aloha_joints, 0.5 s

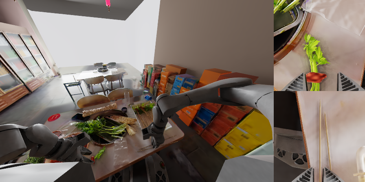R joints 11 -43 -107 -138 55 -79 13, 148 -104 42, 0 1 -100, 98 18 0, 14. L joints 147 64 -53 -149 -31 61 -35, 78 302 72, 15 -23 -96, -80 -60 1, 49. Base. Camera -120 26 664, 86 -3 -51, -3 -100 0
[2.572, 1.122, -0.919, -2.602, -0.550, 1.063, -0.615, 0.41, 0.188, -0.747, -1.873, -2.407, 0.958, -1.379, 0.221, 0.11, 0.000, 0.000, 0.000]

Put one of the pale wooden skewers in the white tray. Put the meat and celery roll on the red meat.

[2.573, 1.123, -0.921, -2.600, -0.552, 1.062, -0.613, 0.42, 0.187, -0.734, -1.876, -2.396, 0.966, -1.385, 0.212, 0.12, 0.000, 0.000, 0.001]
